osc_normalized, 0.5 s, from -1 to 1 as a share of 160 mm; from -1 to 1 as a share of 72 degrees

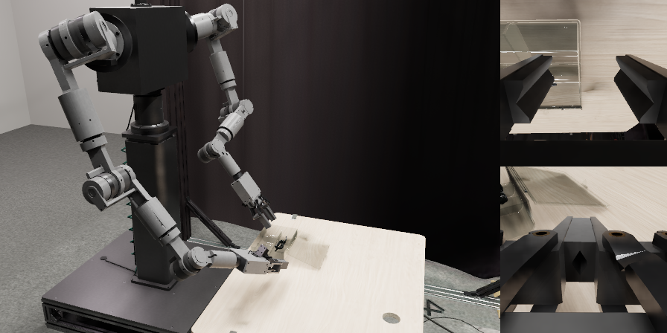R 495 -155 55, 45 79 -42, 87 -50 0, 0. L 367 113 56, 61 1 -79, 0 100 1, 50. Camera 849 -1408 860, -33 88 -34, 94 35 0

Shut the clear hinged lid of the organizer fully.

[0.000, 0.000, 0.000, 0.000, 0.000, 0.000, 0.99, 0.120, -0.007, -0.104, 0.002, 0.000, -0.001, 0.10]
